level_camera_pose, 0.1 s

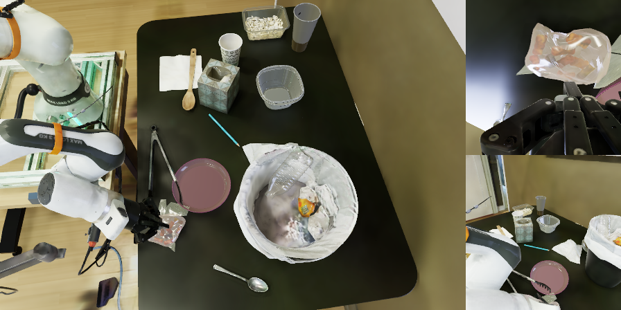R -204 937 247, 59 81 -3, 7 -1 100, 1. Camera 994, 0 89 45, 100 0 0
R449734312559581497507499600001

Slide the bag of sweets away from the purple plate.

R451738311560580496507499600000
